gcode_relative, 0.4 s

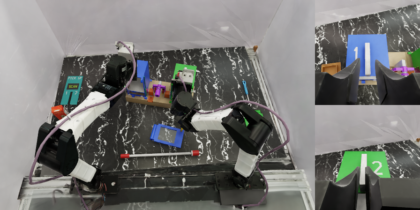R 399 -90 236, 96 -23 13, -23 -97 -2, 10. L 436 133 255, 93 -21 -31, -22 -98 0, 24. Camera -184 18 967, 51 1 -86, -2 -100 -3

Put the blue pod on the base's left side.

T1 G91 G1 X1.4 Y-2.2 Z-6.1 A-0.3 B0.0 C0.1 S0.0
T2 G91 G1 X0.0 Y0.0 Z0.0 A0.0 B0.0 C0.0 S24.2
